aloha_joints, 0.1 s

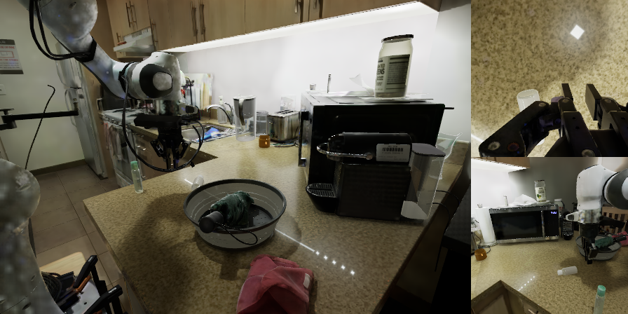R joints 30 -4 -6 -134 1 127 -13, 436 196 113, -7 -1 -100, -60 80 3, 22. Camera 98 -512 400, 62 71 -33, 74 -67 -4
[0.526, -0.065, -0.112, -2.346, 0.017, 2.218, -0.220, 0.25]

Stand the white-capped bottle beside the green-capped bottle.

[0.534, 0.200, -0.108, -1.985, -0.062, 1.890, -0.219, 0.71]
